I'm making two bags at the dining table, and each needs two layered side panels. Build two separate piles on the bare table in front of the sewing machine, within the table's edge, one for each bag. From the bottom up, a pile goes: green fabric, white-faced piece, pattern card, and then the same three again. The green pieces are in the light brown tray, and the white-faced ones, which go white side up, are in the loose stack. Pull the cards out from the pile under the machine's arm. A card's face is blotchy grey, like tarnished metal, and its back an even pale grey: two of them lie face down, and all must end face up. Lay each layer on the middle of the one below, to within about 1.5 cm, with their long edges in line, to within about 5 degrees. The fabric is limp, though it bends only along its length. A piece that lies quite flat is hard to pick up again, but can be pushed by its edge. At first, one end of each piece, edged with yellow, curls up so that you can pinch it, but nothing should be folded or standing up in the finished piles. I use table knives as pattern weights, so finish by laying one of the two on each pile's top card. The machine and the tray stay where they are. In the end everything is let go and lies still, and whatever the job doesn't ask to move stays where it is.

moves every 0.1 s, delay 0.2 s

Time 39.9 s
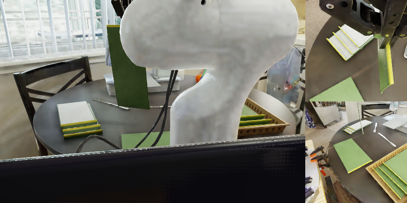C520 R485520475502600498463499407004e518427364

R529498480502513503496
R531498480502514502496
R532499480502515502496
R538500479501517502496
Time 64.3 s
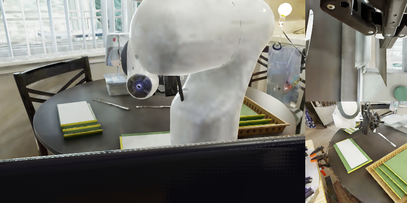C520 R505570518511519598508598480002e493451403

R505478455505499505498
R505477453505500505498
R507475448506502505498
R506475457506502505498
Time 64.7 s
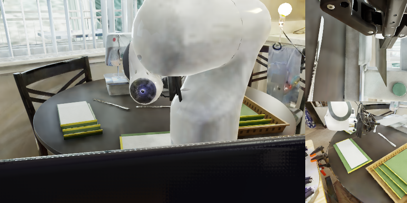C520 R508570507511519598509598480002e493448398

R500471457506508506498
R494467456506513506498
R489466458507514505498
R484464455507515504498
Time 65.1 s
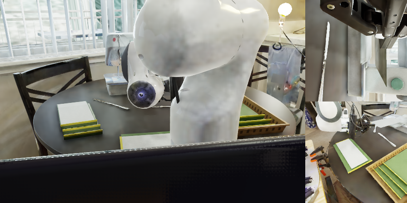C520 R509569496516519597505598480002e495443393

R486463453506518503498
R491466459506516503498
R492465458506517502498
R495464457506518502498
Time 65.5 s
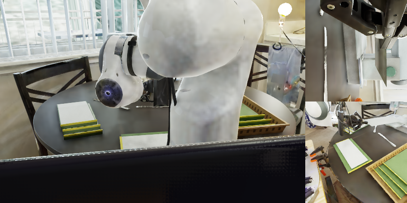C520 R503564484531519593498598481002e495439385

R498467462506516501498
R496466460505517501498
R496465459505519500498
R498466464505517500498
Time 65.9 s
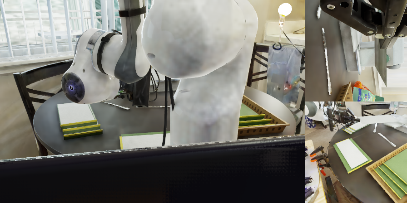C520 R498560474546519587492598483002e495436379

R495465463506518500498
R496465462506520500498
R499468466505518499498
R496468465505518499498
